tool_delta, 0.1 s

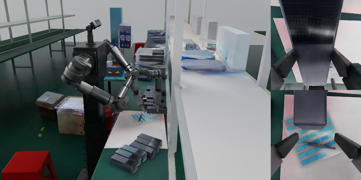R 71 818 1801, 42 91 -1, -2 0 -100, 72. L 178 821 1809, -1 100 0, -3 0 -100, 53. Camera 903, 0 34 94, 100 0 0

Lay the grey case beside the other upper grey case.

R499553495500500500499 L501488490500500509486
